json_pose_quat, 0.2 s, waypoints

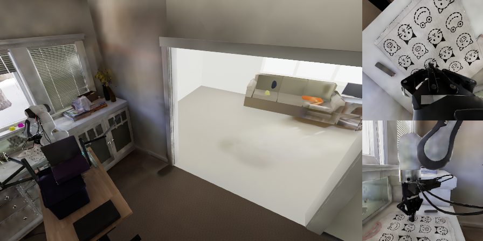R 467 157 50, -3 0 -100, 32 95 -1, 2. Camera -2008 -5 1477, 63 -58 -52, -68 -73 0
{"arm": {"position": [0.467, 0.157, 0.050], "rotation": [0.013, -0.162, -0.987, 0.003], "gripper": 0.002}}

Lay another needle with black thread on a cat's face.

{"arm": {"position": [0.472, 0.162, 0.023], "rotation": [0.001, -0.165, -0.986, 0.002], "gripper": 0.000}}
